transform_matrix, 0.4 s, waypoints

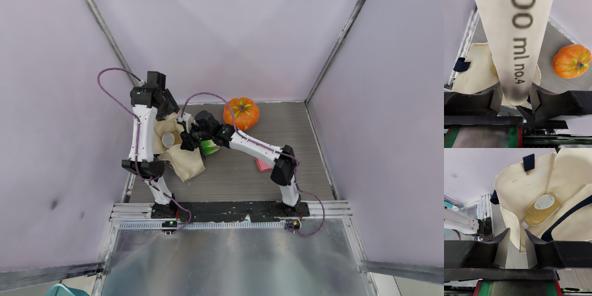R 255 209 259, 13 90 -42, 95 -23 -20, 34. L 380 275 328, 57 14 -81, 46 -87 17, 59. Camera -170 16 951, 50 2 -87, -1 -100 -3
right matrix: 0.270 0.954 0.127 0.255 0.376 -0.226 0.899 0.209 0.887 -0.195 -0.420 0.259; gripper: 0.034
left matrix: 0.685 0.457 0.567 0.380 0.465 -0.874 0.142 0.275 0.560 0.167 -0.812 0.328; gripper: 0.059

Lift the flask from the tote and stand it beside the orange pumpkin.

right matrix: 0.269 0.958 0.104 0.254 0.360 -0.200 0.911 0.214 0.894 -0.207 -0.398 0.287; gripper: 0.036
left matrix: 0.685 0.458 0.567 0.381 0.467 -0.873 0.142 0.275 0.560 0.168 -0.811 0.328; gripper: 0.049
